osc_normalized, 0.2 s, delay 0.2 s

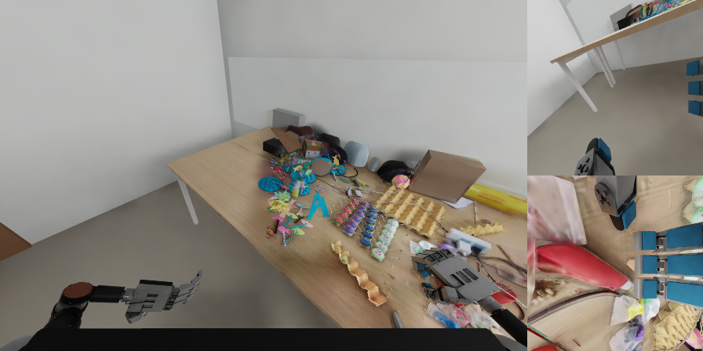R 421 -626 11, 16 -18 -97, -94 28 -21, 13, tips -98 -74 129, -87 -93 123, -63 -110 120, -37 -125 116. L 457 433 -93, 88 28 -37, 28 -96 -5, 144, tips -104 36 147, -157 205 127, -127 221 126, -94 234 127. Base. Camera 123 1 729, 81 0 -58, 0 -100 0

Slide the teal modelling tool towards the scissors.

[-0.040, 0.064, -0.004, 0.002, 0.020, -0.063, 0.80, 0.000, 0.000, 0.000, 0.000, 0.000, 0.000, 0.000, 0.000, 0.000, 0.000, 0.000, 0.000, 0.000, 0.000, 0.000, 0.000, 0.000, 0.000, -0.99, 0.000, 0.000, 0.000, 0.000, 0.000, 0.000, 0.000, 0.000, 0.000, 0.000, 0.000, 0.000, 0.000, 0.000, 0.000]
